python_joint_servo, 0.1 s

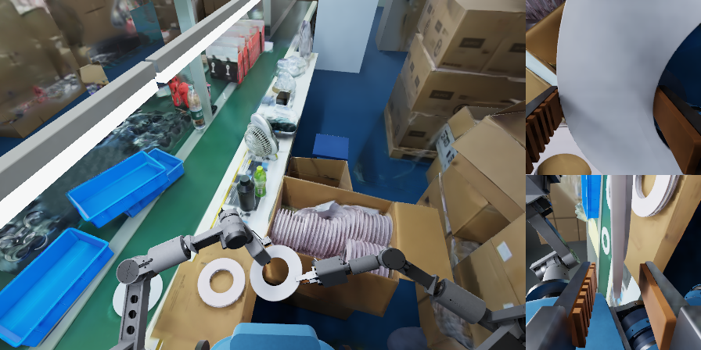R joints 6 30 -113 -25 -50 -157, 279 -92 226, -13 93 -34, 5 -34 -94, 24. L joints -27 88 -68 -120 82 -12, 378 36 193, 5 -33 -94, -84 -53 14, 49. Camera -43 10 1081, 69 4 -72, 3 -100 -2
right.servo_j([0.101, 0.531, -1.967, -0.438, -0.868, -2.738])
right.gripper.move(0.024)
left.servo_j([-0.477, 1.533, -1.186, -2.089, 1.428, -0.212])
left.gripper.move(0.049)

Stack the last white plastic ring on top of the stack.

right.servo_j([0.122, 0.498, -1.958, -0.416, -0.911, -2.752])
left.gripper.move(0.007)
